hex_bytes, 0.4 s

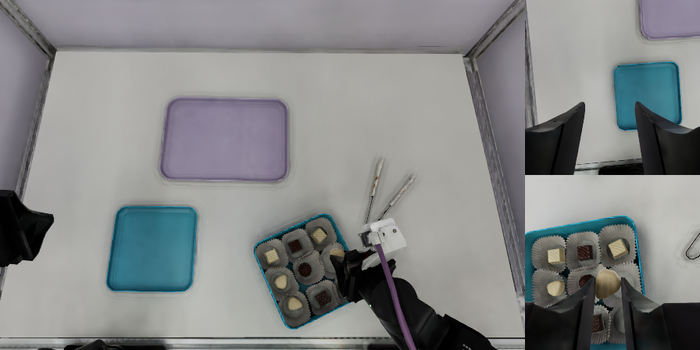R 150 642 54, -35 56 75, 94 17 31, 25. L -341 484 98, 7 66 75, 100 -1 -9, 50. Camera 760, 0 95 32, 100 0 0

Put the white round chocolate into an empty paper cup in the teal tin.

79B80F8477BA77A7D9E6B8008008008008008006AA
